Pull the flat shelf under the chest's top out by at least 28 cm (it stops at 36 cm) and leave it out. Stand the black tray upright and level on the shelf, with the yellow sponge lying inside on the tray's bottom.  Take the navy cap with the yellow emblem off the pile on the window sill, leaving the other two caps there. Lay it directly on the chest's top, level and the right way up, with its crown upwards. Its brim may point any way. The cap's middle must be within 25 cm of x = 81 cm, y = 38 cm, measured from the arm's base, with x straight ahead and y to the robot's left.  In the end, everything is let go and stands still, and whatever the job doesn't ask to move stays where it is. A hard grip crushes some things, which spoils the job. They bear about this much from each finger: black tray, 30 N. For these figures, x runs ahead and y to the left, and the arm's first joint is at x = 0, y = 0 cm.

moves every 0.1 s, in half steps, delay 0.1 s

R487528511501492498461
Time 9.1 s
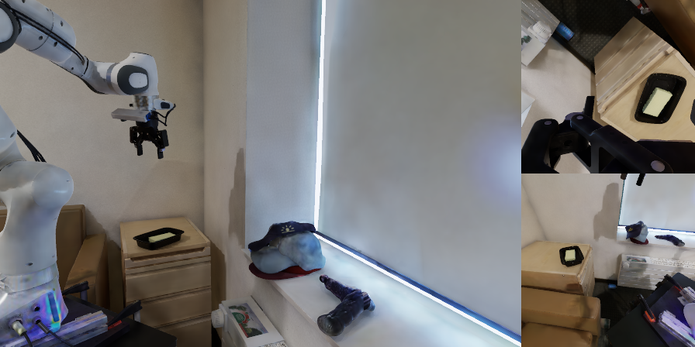C507 R402522534499598520407491537089e358449410

R474556522500484496461
R453600542502472492464
R438632557503464490474
R427652564504458489483
R426658566504456489493
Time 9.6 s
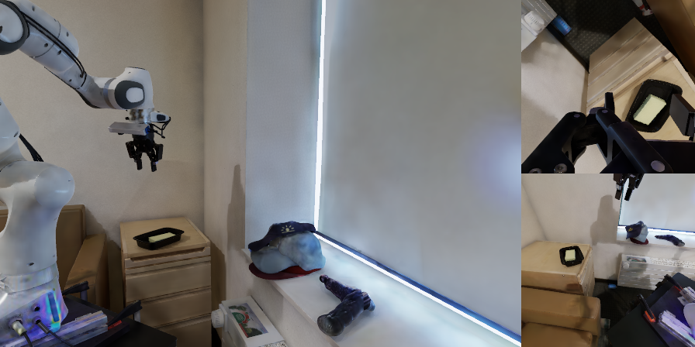C507 R394539541500598520403495523050e360448416

R426658566504454489500
R429656568504454489500
R431654569502454488500
R430654571502454488500
R431656573503454486500
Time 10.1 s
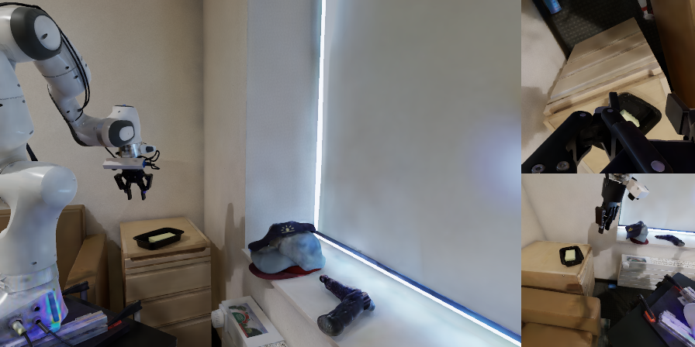C507 R380568552502598522400502496050e365447436

R431658573503454486500
R432658576502454488500
R430658582504454489500
R433658586503458490500
R436660588503462490500
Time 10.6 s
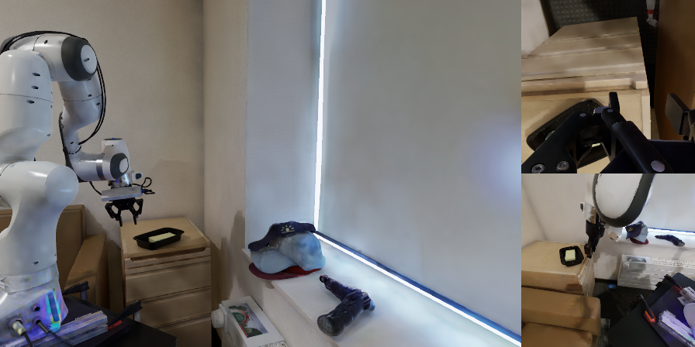C507 R368593560503597524405511470050e368453460

R453652579504474493500
R468644574503486495500
R483624566504494498500
R492606560
R496580551
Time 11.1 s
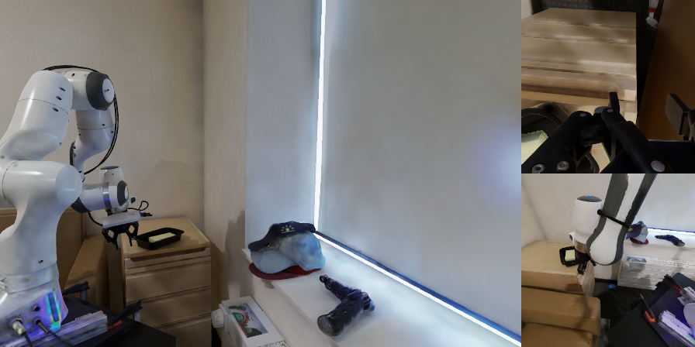C507 R359620569502597524411513457050e366469485

R499558543
R499532534
R499514527
R500502521
R502496517
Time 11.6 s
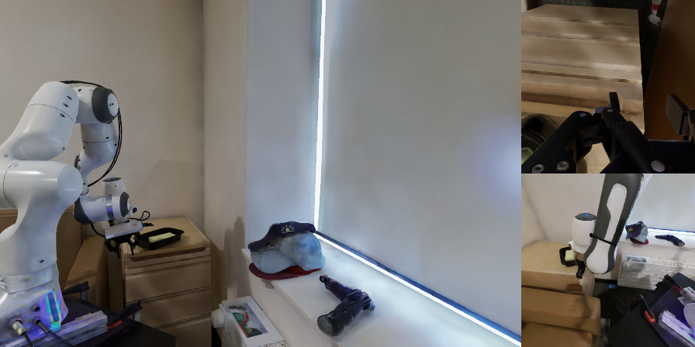C507 R359630573502597524411513456050e365477493

R501496514
R502496513
R501498510
R499500506
hold
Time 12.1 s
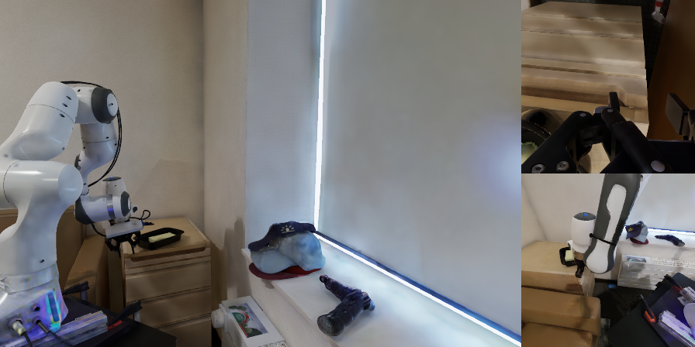C507 R359629575503597526411514457050e364478493

hold
hold
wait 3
R500512504
R500522509
R499530513
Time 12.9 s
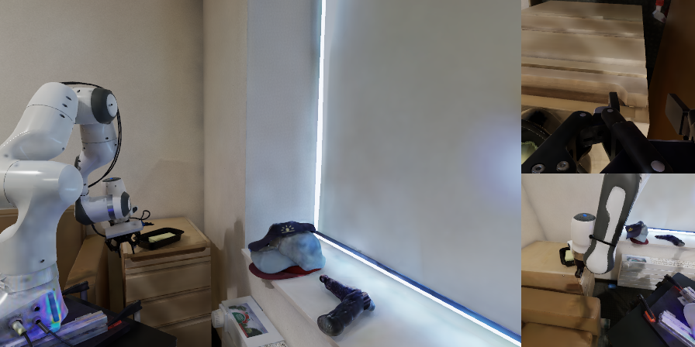C507 R359630575503596526411514457050e364478494

R500526512
R500524512
R499520511
R499518511
R499518511
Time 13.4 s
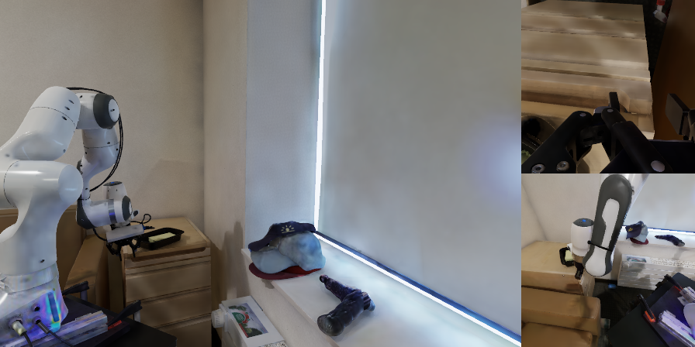C507 R359634577503597526411514457050e364482496

R499518511
R500516509
R498514508
R499508506
R498504503
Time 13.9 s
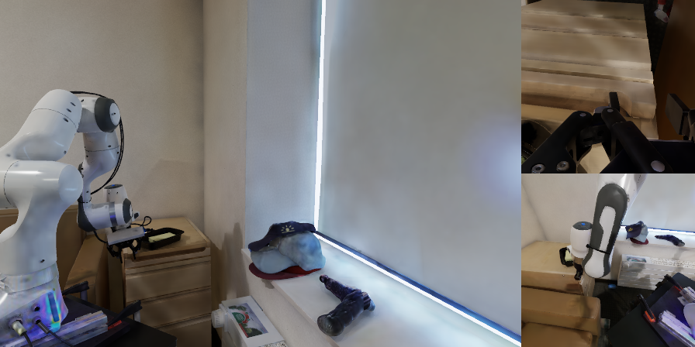C507 R359637578503597526411514456050e364485498

hold
hold
R499500502498502499460
R500500500498502499460
R500500500498502499460
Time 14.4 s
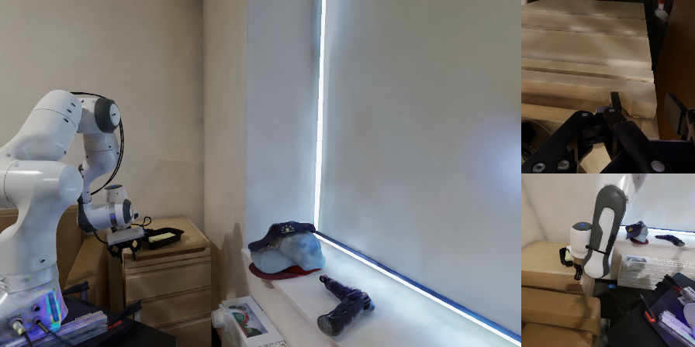C507 R359637579503596526411514457038e363485498

R501502498498502499462
R503502499498502499471
R503502499498502499472
R503502499498502499472
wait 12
R512502484
R518502469
R537502427494502499490
R557500387490502497490
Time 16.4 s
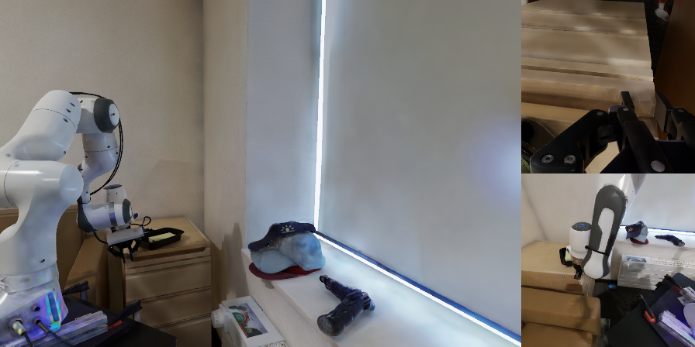C507 R358637578503596526411515457028e363485498

R575500347487502495490
R588500320483502493490
R593500307482502492490
R596500302480502491490
R596500302478500490490
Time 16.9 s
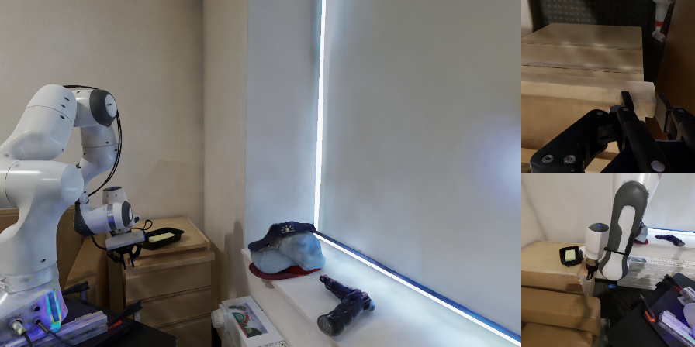C507 R369637557506597522410515459028e363479494

R595498303477498492490
R593498307477498492490
R592498309479498493490
R591498310479498493490
R590498312480498491490
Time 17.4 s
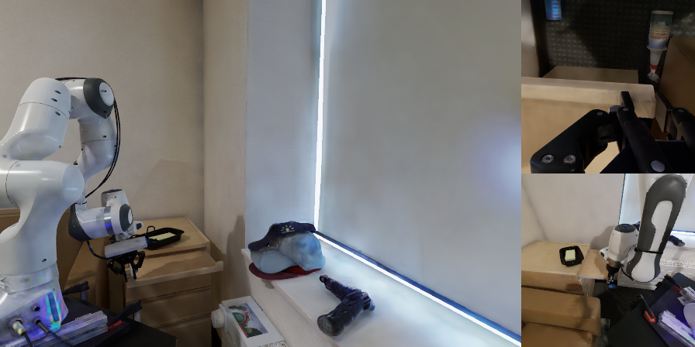C507 R382637529510599513410515459028e364473489

R581498328482498492490
R574498344483498493490
R559498375484498496490
R546498402488498498490
R531498433492498498490
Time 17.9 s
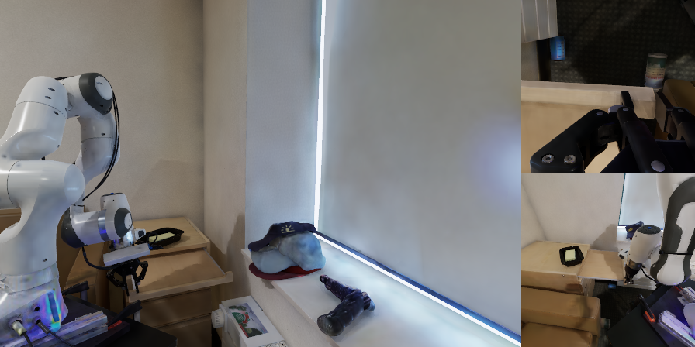C507 R393637508514599505410515459028e365472488

R520498456494496499490
R512498470
R509498475
R508498477
R508498477
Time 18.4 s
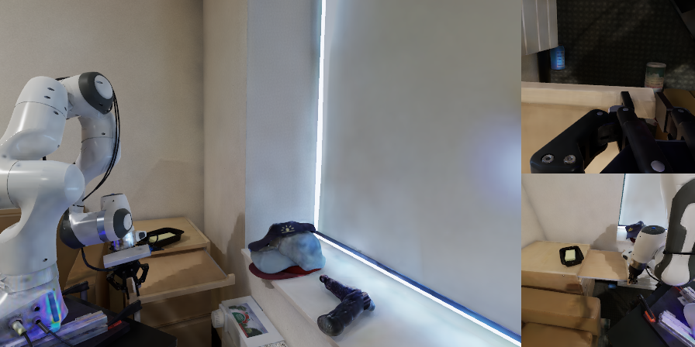C507 R395637503515599503410515459028e365472488

R507498479
R506498485
R503498490
R501498494
hold
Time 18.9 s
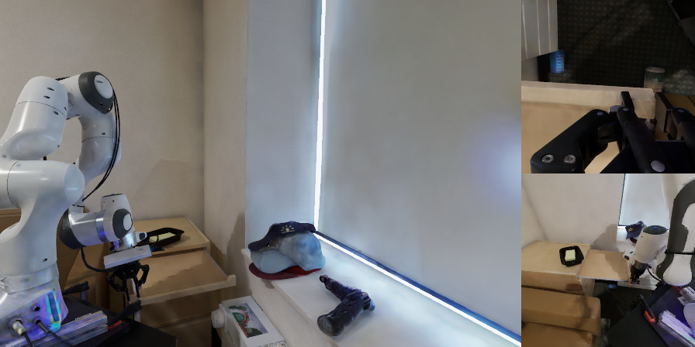C507 R396637501516599502411515457028e366472488

hold
hold
hold
R498498499500500500522
R500498500500500500522
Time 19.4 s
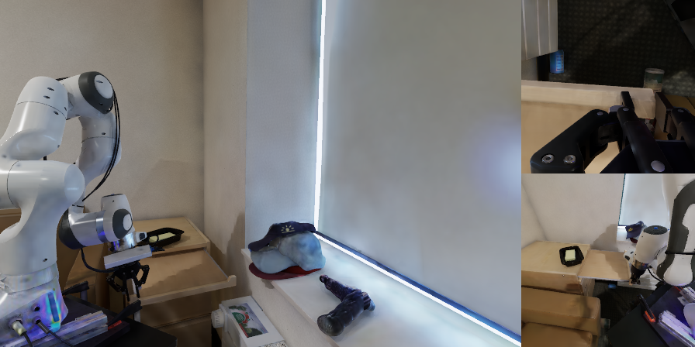C507 R396637500516599502411515457028e366472488

R500498500500500500522
R496498502500502500515
R492472507501504503506
R492444507502508505500
R493408517502514513479
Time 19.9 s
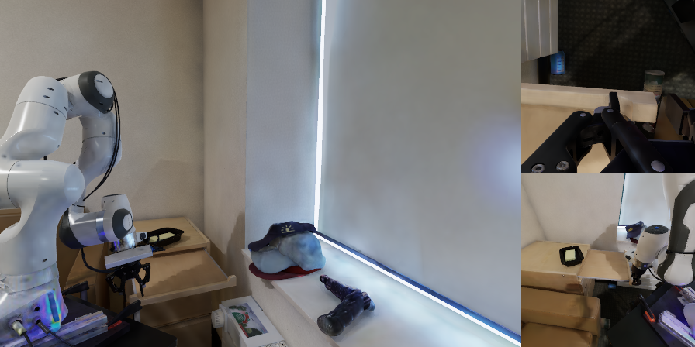C507 R397636500516599502411515457050e367470486

R495378525502520517479
R503380568503528527482
R512388608506534531491
R524410645505538532500e581464401
R527432680502544538500e576498460
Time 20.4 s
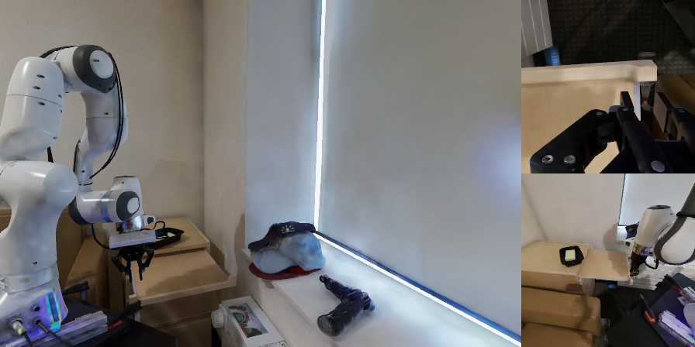C507 R398620508505600503405505470029e381457465

R521446714502546545500e580524504
R515454738504548550500e590544535
R509464740505544551500
R502482720504540550500
R497494705502540549500
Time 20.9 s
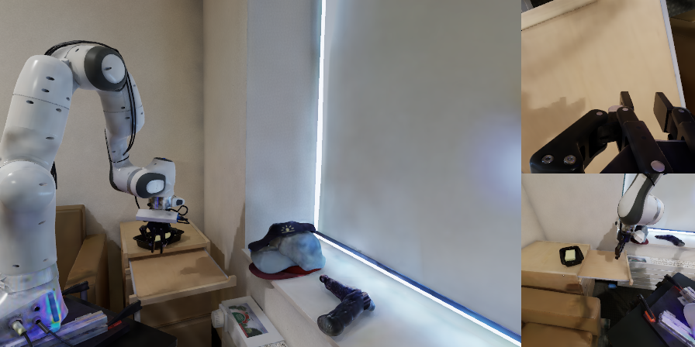C507 R406609539487599508401487494029e390458462

R496496702502540549500
R495492704500542548500
R496488707500544548500
R494486706500544548500
R494486706499544550500
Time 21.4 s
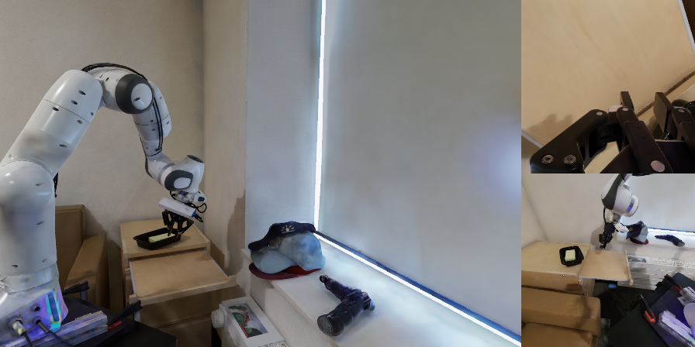C507 R411605572467593517408465516029e404470472

R474510680500542548500
R454534658499540546500
R433558618497534542500
R421572591497530537500
R427562569497524530500
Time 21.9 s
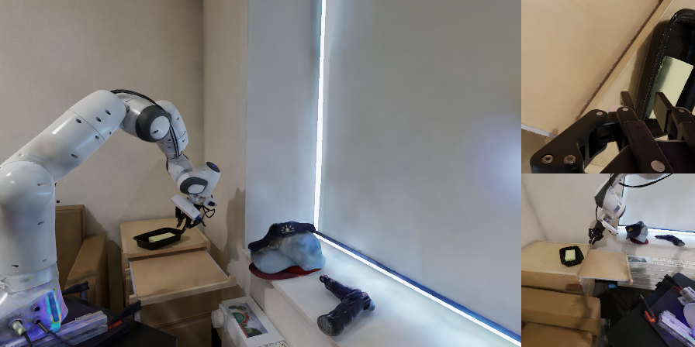C507 R410608597451582530425443535029e413487482

R438550557498520524500
R454528545497516517500
R462512538498512512500
R468502532497508510500
R468498528495508509500
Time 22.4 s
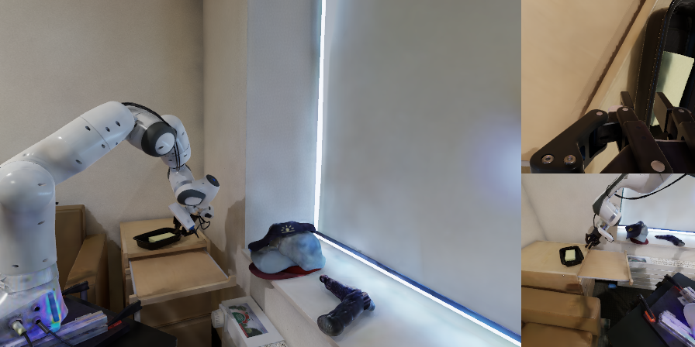C507 R406614601448578534432438538029e415495486

R469498526495506509500
R466500524495506509500
R470502520496504507500
R479504513497502505500
R490504506
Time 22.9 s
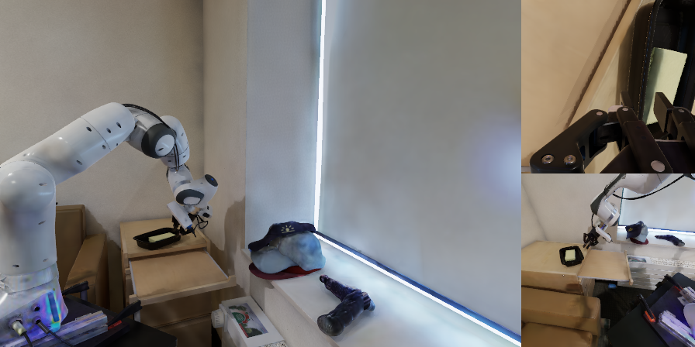C507 R403614604447577534434437541029e414496487

hold
R505500496
R506498494
R504496493
R502498492
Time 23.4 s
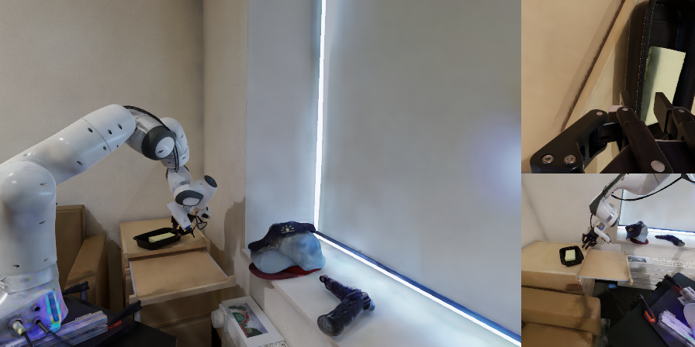C507 R402615605446577534435436542029e414498488

R501498494
R501498494
R500498496
R500498496
R499498497
R499498497
R499498497
R499498497
R499498497
R499498497
R499498497
R487516511
R478532522
R475538527
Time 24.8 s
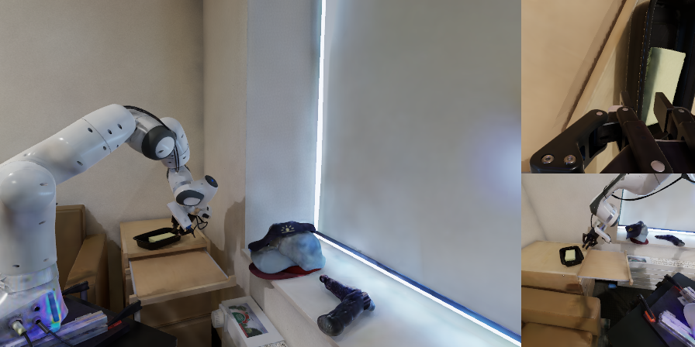C507 R402615605445577534435436541029e414498488

R473546531
R480550535
R487550536
R495542534
R497538533502504497500
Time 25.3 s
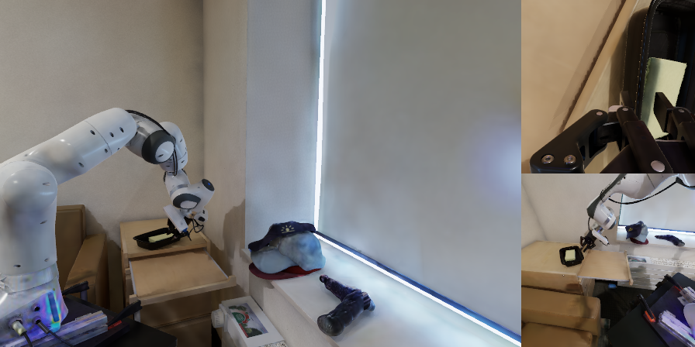C507 R396619607444576532436435541029e412501490

R500536532503504495500
R500536532501504494500
R498538531501504494500
R497538530501504494500
R498536529501506494500
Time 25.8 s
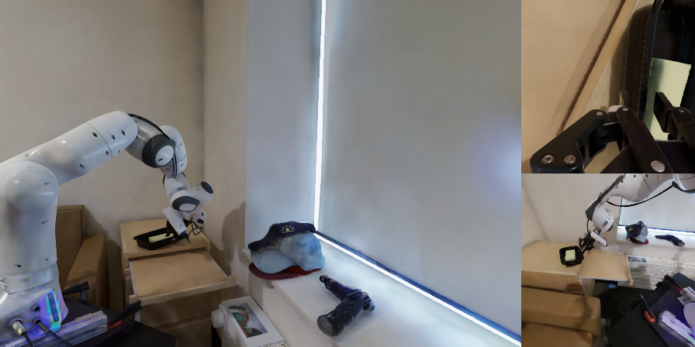C507 R395622608443576532436435540029e412504492

R500534528501506494500
R504530525501506494483
R508526523500506496483
R508524523500506496486
R509522521500504496500
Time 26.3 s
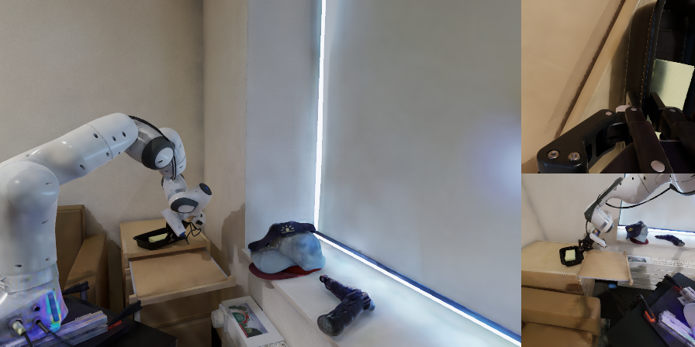C507 R394623609444576532435435540012e411506493

R507522520500504496500
R505520519500504496500
R504518514
R502512508
R503506502
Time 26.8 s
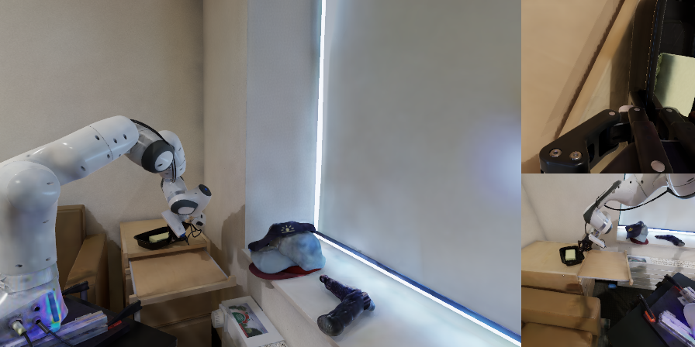C507 R394626612446577533435436541012e410508494

hold
R502496497
R502496497
R500496496
R499496497
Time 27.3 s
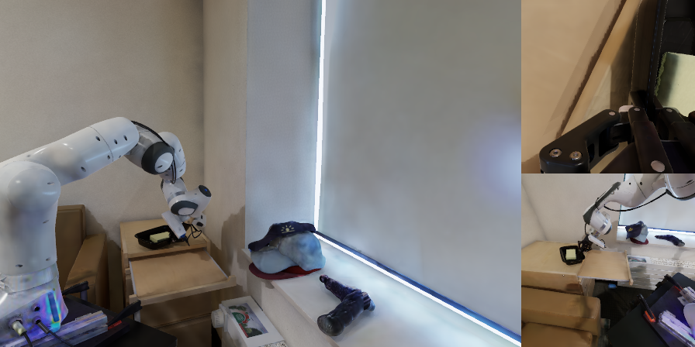C507 R395627612446577533435437541012e410509495

R499496497
R499496497
R499496497
R499496497
R500496496
R500496496
R499496497
R500496496
R499496497
R499496497
R498496496
R498496496
R498498496
R498498496
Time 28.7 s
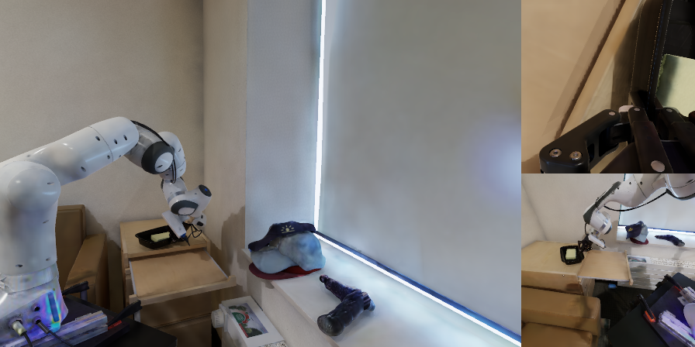C507 R395626612446577533435437541012e410508495

R498500496
R498500496
hold
hold
hold
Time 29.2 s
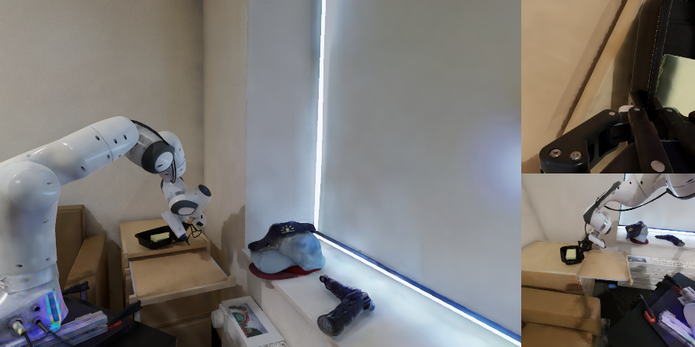C507 R395626611446577533435437542012e410508494

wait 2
R500474500
R500450500
R515446474
R531448446
R527466444
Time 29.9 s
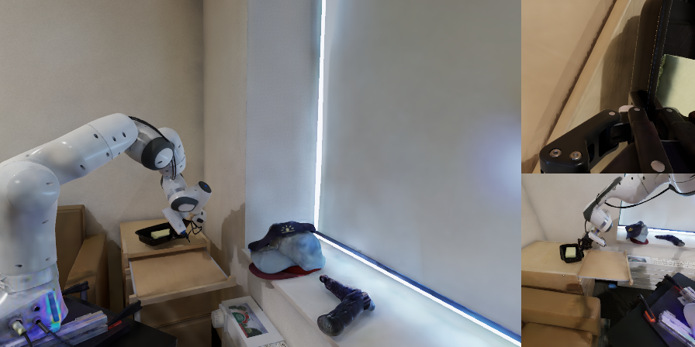C507 R396620610447578534434437541012e411504492

R532482431498500499500
R533492425
R533496422
R539496419502496497500
R542494418
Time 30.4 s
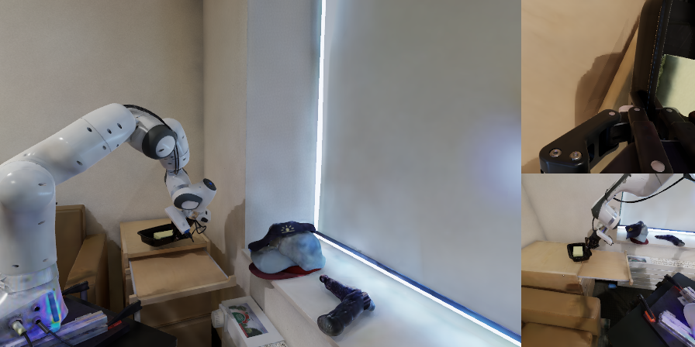C507 R403619598447579532434438544012e415496485

R542492422
R542490422504498498500
R542490422505500496500
R541490427
R541488427505498496500
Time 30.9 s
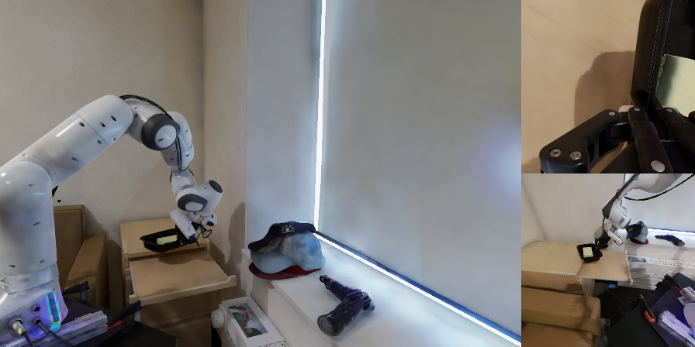C507 R413619580448580530434440545012e420489476

R544490426505498496500
R542490430505498496500
R543490428505498496500
R543490428505498496500
R541490431505498496500
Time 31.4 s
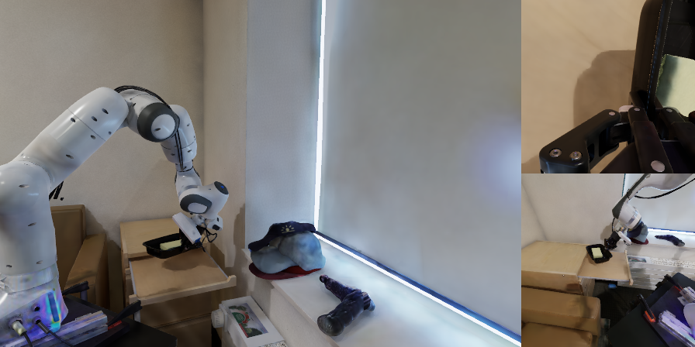C507 R421619567450581529433442545012e422484469

R540504438505498496500
R536520445505498496500
R524538465504498498500
R515550486505498498500
R509552505506498497500
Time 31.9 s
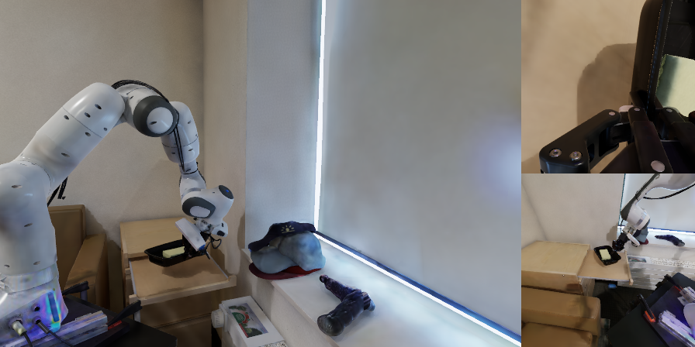C507 R428622553451582528432443546012e424482464

R506552517508498498500e513540526
R508548523508498498500
R511544525506498497500
R513538530507498495500
R514534533507498495500
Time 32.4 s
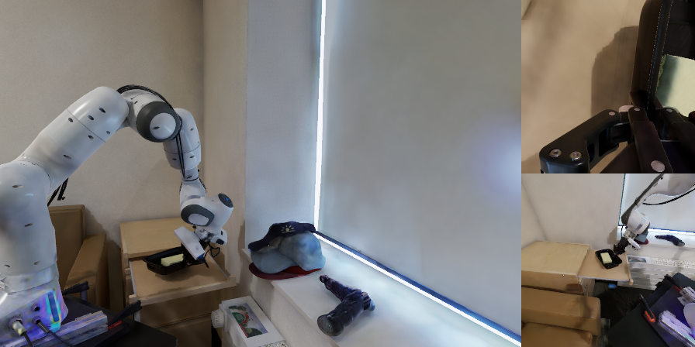C507 R427629551450582528432443546012e426485465

R514534533508498498500
R515534531508500498500
R515534531508500498500
R515528531506500497500
R515522531506498497500
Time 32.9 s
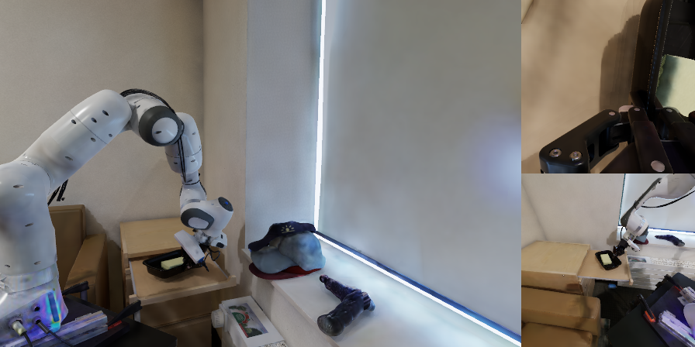C507 R427633551450582528432443546012e427488466

R515518531507498495500
R515516531507498495500
R514516528507498495500
R514516528506498497500
R511514525506500497500
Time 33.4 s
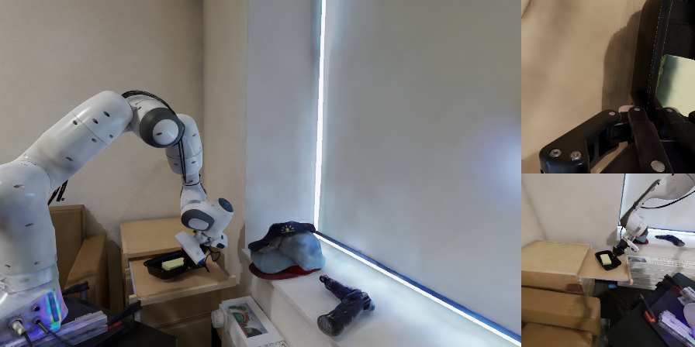C507 R427633552450582529431443545012e427489466

R506512517
R504508509
hold
hold
R501496498
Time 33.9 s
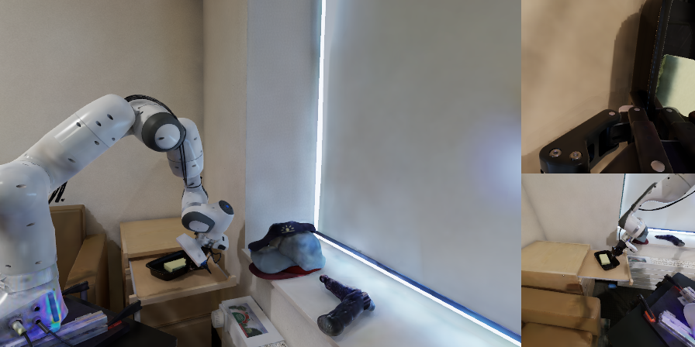C507 R429635555451582531431443544012e427491468

R499496497
R498496496
R498496496
R498496496
R498496496
R498496496
R498496496
R498496496
R498496496
R498496496
R498496496
R499496497
R499496497
R501496498
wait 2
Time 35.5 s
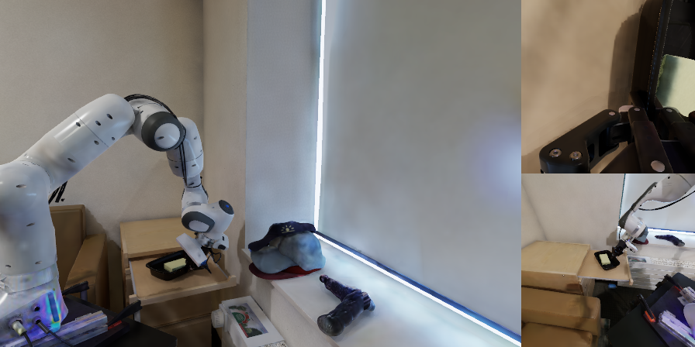C507 R429635555452582530431443544012e427491468

hold
hold
hold
R497502501500500500513
R497504501500500500513
R499504502500500500510
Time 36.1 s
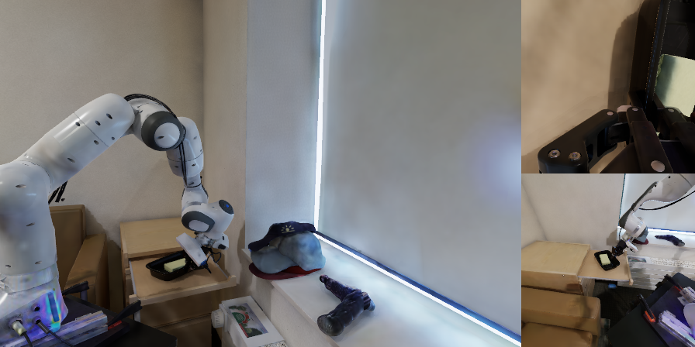C507 R428635555451582531431443544023e427490468

R500504500
R513486493
R523468488
R539440476
R547416465
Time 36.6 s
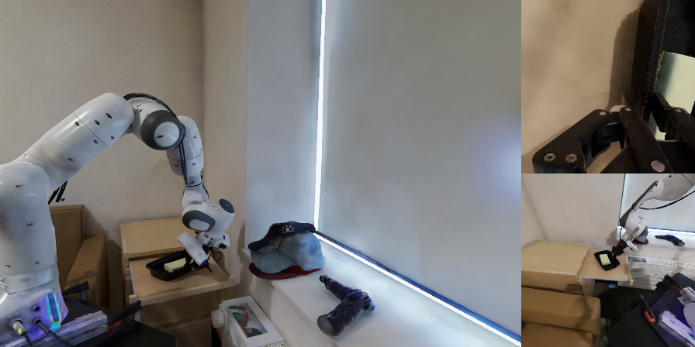C507 R430633554452582531431443544024e427489467

R561394461497498498540
R573380461493498492540
R589370465488500484540
R598366468481500478536
R606364471478502474526
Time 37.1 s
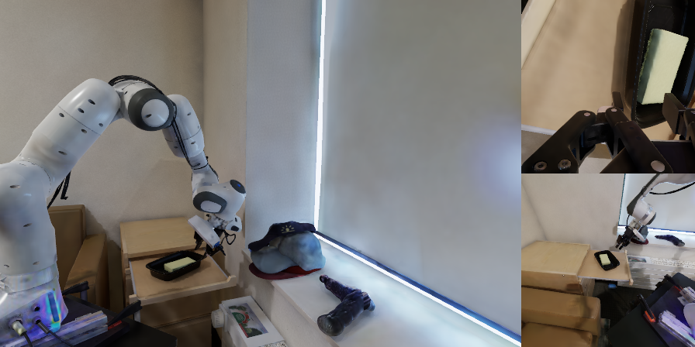C507 R445614550457584532428447545049e422477460

R612364476477502471517
R616364483477504471509
R616368485477504471500
R618370486477504471500
R622372487477504471500
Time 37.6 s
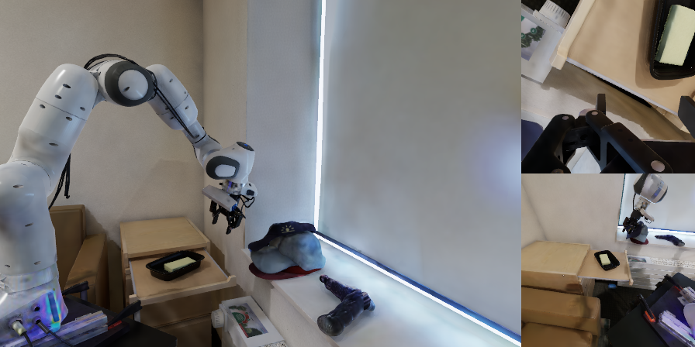C507 R466588547475594524421466551071e411466456

R627378487477506471500
R630382489477506471500
R637408490478506474500
R641432490479506477500
R650470491481506480500
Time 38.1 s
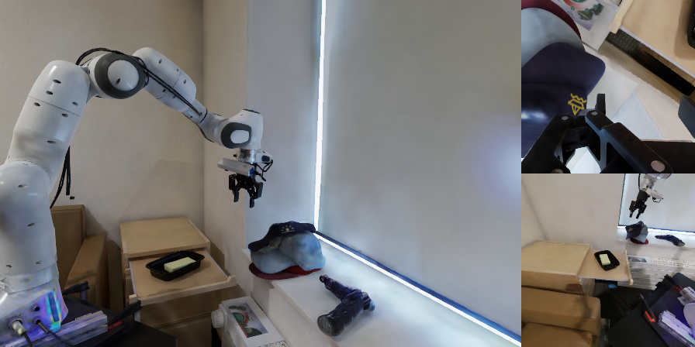C507 R491562543496599515418488555072e409464456

R660502494483506481500
R655528498484504484500
R646540502485504487500
R618538507487504490500
R595530510488502493500
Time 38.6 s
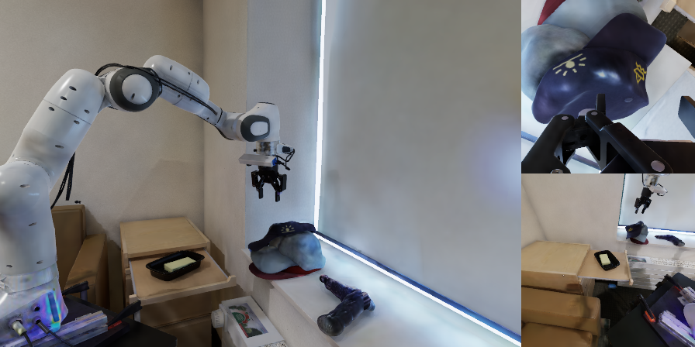C507 R513561540505599510418499558072e416471460

R563520510490502494500
R541514509490500497500
R526510508490500497500
R519510504490500497500
R518512501490500497500
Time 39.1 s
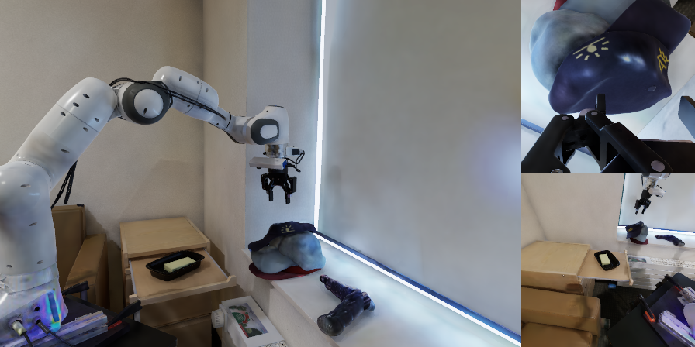C507 R521562541507599509419500558072e421478463

R514514499490500497500
R515512502492500498500
R514504503
R511496504
R508490502
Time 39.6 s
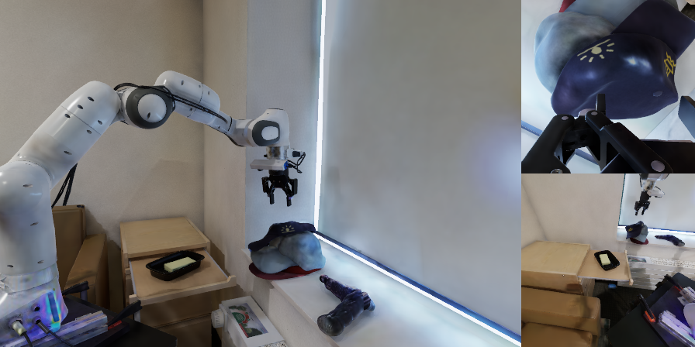C507 R522565541508600505418504557072e422481465

R504490500
R501494498
hold
R497502498
R497502498
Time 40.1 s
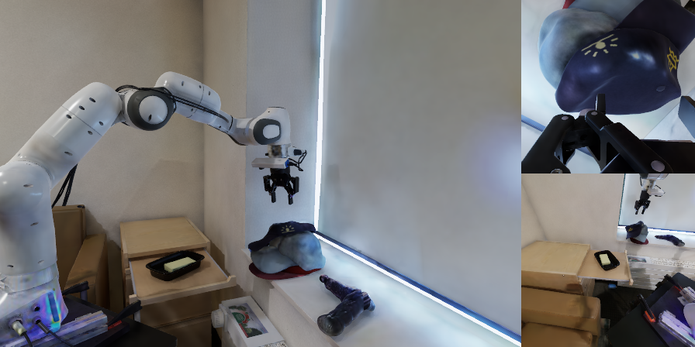C507 R523564541509600505418504558072e423482465

R497502498
R497502498
R497502498
R497502498
R497502498
R497502498
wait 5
R506524510504496498500
R512550523505490496500
R515562527506488494500
